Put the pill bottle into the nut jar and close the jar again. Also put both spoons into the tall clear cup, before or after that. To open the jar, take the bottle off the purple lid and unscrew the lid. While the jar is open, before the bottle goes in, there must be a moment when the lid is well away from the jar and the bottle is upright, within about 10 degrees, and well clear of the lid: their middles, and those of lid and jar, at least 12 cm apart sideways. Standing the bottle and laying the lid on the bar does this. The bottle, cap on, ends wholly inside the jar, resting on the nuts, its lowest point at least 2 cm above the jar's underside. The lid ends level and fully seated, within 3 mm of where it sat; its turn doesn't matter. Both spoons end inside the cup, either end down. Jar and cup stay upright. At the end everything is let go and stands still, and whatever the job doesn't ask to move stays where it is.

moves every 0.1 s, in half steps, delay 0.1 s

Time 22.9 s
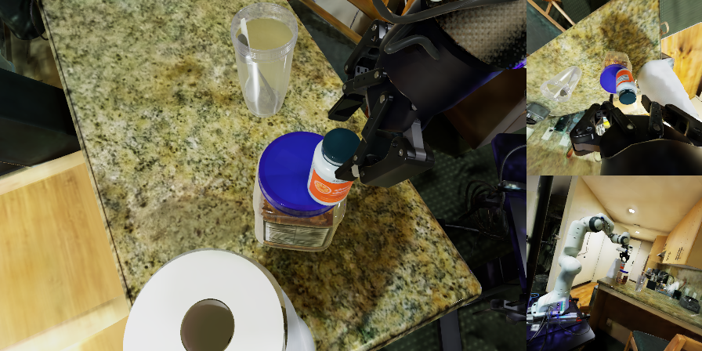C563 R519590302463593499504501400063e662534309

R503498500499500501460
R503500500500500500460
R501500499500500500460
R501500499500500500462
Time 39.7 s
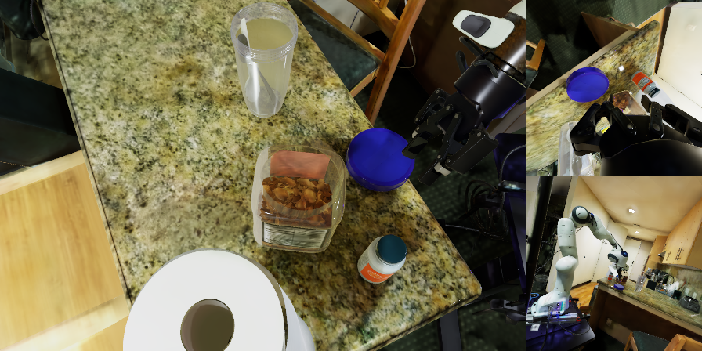C563 R552630312452579462513464408064e683532300

R467462396556464493500
R467466407551466491500
R477478444534476491500
R484486468521486493500
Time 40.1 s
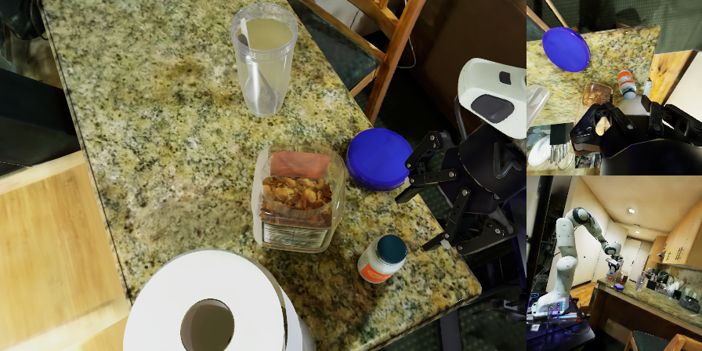C563 R546623290463591483537498407064e684533294

R494498494508494497500
hold
R500502506
R500500506
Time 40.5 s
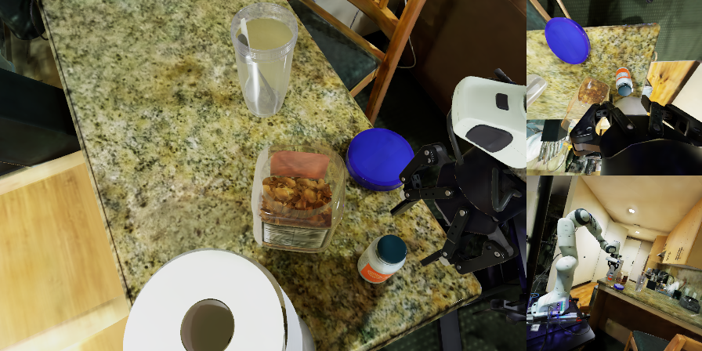C563 R545622289465593485540501408064e682533294

hold
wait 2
R496514499
R493526496
R484540493
